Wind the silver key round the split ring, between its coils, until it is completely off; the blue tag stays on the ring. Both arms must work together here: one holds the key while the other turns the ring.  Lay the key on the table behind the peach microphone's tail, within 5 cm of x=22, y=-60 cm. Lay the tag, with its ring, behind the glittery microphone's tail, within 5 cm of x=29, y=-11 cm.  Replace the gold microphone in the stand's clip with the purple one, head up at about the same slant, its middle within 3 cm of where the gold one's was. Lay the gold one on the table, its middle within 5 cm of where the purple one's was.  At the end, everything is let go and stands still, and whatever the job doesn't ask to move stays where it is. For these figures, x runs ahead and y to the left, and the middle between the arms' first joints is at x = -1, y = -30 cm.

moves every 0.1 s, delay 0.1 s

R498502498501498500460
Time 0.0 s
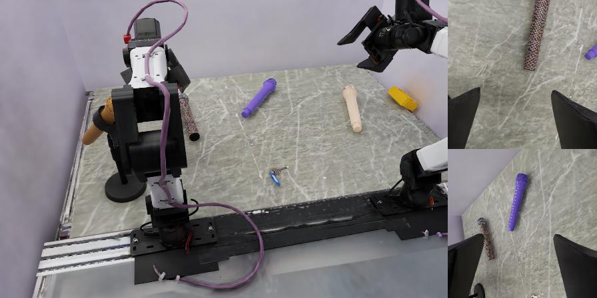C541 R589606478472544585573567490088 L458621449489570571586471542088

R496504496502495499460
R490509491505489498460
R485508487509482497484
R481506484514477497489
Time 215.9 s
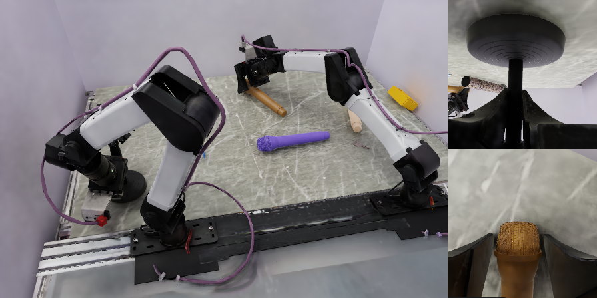C541 R519668537452561563580500561063 L431659409505587549400501508017

R499497500 L503498504503501499490
R499497501 L503498504503501499490
R499497501 L503498504503501499490
R500492500 L503498504503501499490
R500488499 L503498504503501499490
R502475496 L503498504503501499490
R504463494 L503498504503501499490
R505451491 L503498504503501499490
R505438489501500500500 L503498504503501499490
R501437481501497498500 L503498504503501499490
R498442472501494494500 L503498504503501499490
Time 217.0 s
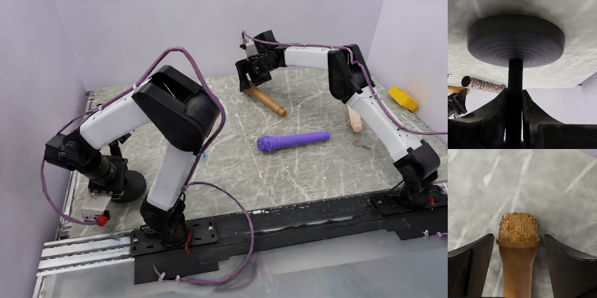C541 R521663534454564561580499560063 L431659409505587549400501508017

R494456460499490490500 L503498504503501499490
R492469451498487486500 L503498504503501499490
R494479456497489487500 L503498504503501499490
R499484455497489486500 L503498504503501499490
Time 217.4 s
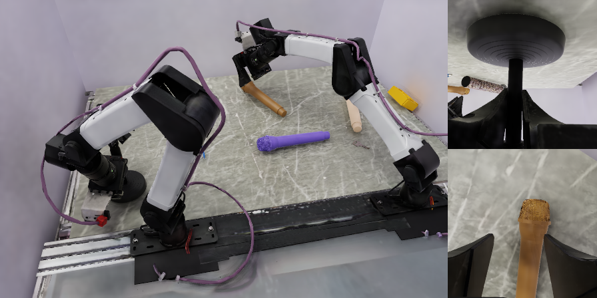C541 R519654525455570556574493567063 L431659409505587549400501508017

R504487455496488484500 L503498504503501499490
R507487462497490486500 L503498504503501499490
R508486458497489485500 L503498504503501499490
R508487454497488485500 L503498504503501499490
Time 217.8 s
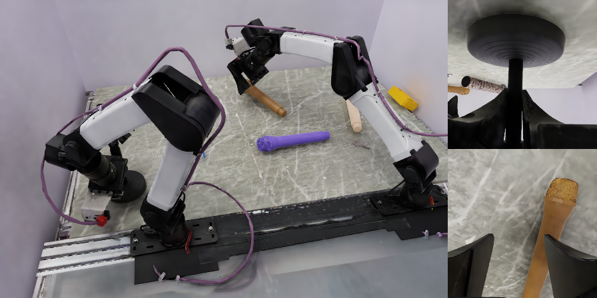C541 R517654513460578548564486576063 L431659409505587549400501508017

R509487459497489487500 L503498504503501499490
R510488456497488486500 L503498504503501499490
R512489455497487485500 L503498504503501499490
R514491461497489486500 L503498504503501499490
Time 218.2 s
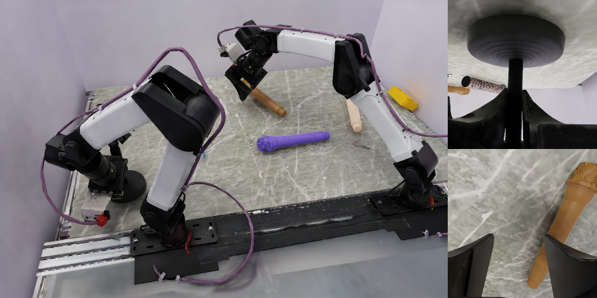C541 R518653502465584541552481583063 L431659409505587549400501508017

R516491458496488485500 L503498504503501499490
R517492456496487484500 L503498504503501499490
R518492462497489486500 L503498504503501499490
R520492458496487485500 L503498504503501499490
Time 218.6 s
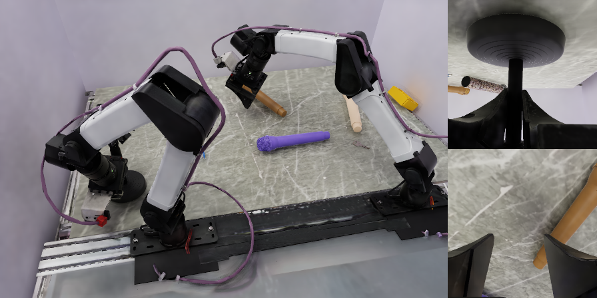C541 R520653491473590534539478590063 L431659409505587549400501508017

R521492456496486484500 L503498504503501499490
R520492464497488487500 L503498504503501499490
R522492461496487486500 L503498504503501499490
R525493459496486484500 L503498504503501499490
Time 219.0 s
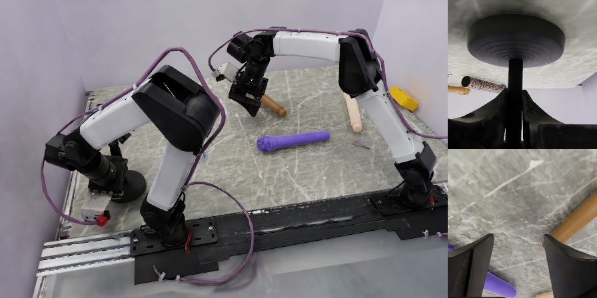C541 R522653481481594528523477594063 L431659409505587549400501508017

R523493467497489487500 L503498504503501499490
R525493462496487485500 L503498504503501499490
R528494460496485484500 L503498504503501499490
R526494468497488486500 L503498504503501499490
